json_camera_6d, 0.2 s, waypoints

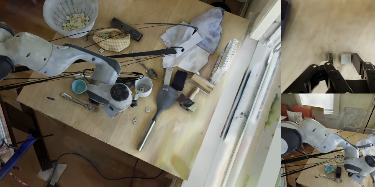R -84 59 1426, -2 20 98, 100 0 2, 42. Camera 1395, 1 -29 -96
{"arm": {"position": [-0.084, 0.059, 1.426], "rotation": [-0.004, -0.981, 0.195, 1.000, 0.000, 0.022], "gripper": 0.042}}

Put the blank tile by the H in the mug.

{"arm": {"position": [-0.082, 0.061, 1.429], "rotation": [-0.005, -0.982, 0.188, 1.000, -0.001, 0.017], "gripper": 0.042}}
